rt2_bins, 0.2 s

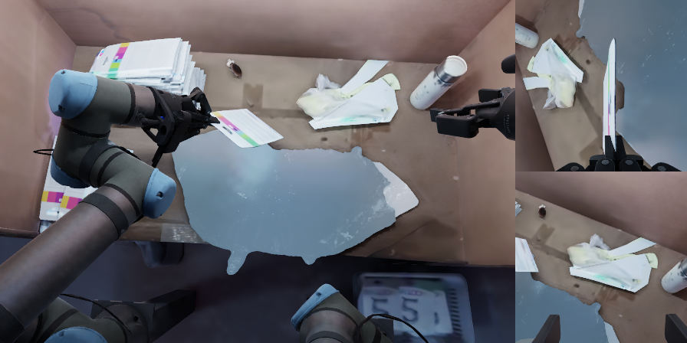R 478 -361 411, 50 24 -83, 43 -90 0, 87. L 505 78 229, 19 -61 -77, -68 49 -55, 2. Camera 211 -56 922, 25 4 -97, 6 -100 -2

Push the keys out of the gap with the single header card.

0 146 158 106 126 129 129 15 95 138 116 121 115 116 255
